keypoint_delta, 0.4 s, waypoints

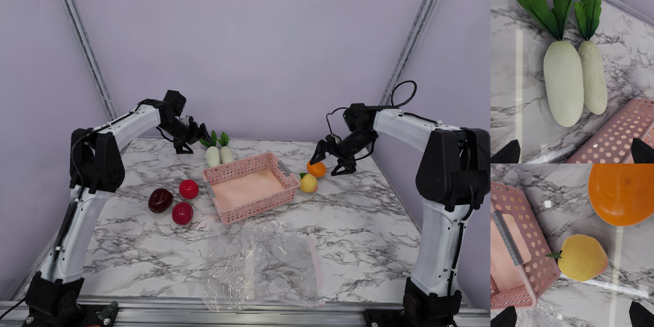R 277 522 601, -47 87 16, 88 48 -5, 92. L -161 534 729, 50 80 35, 84 -54 5, 91. Camera 648, 1 65 76, 100 -2 0

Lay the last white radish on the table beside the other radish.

R500501500496497499504502500 L499491499508496494500501502
